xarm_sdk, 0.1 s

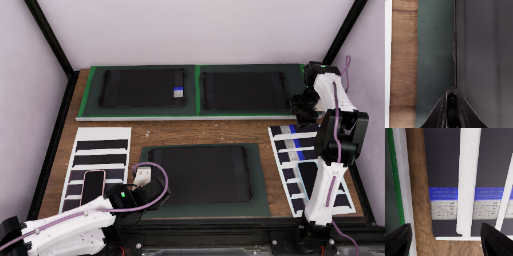R 423 -360 78, -1 1 -100, -100 -5 0, 63. L 149 195 61, 50 -1 -87, 1 -100 2, 9. Camera -161 38 953, 54 0 -84, -2 -100 -1
right.set_servo_cartesian([423.4, -360.3, 78.3, 179.7, 0.7, -87.0])
right.set_gripper_position(604)
left.set_servo_cartesian([149.3, 194.9, 60.6, 179.0, -29.7, 1.3])
left.set_gripper_position(91)

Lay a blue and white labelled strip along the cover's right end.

right.set_servo_cartesian([423.5, -363.4, 60.1, 179.7, 0.3, -86.5])
right.set_gripper_position(619)
left.set_servo_cartesian([148.4, 194.9, 54.0, 179.0, -29.4, 1.3])
left.set_gripper_position(0)
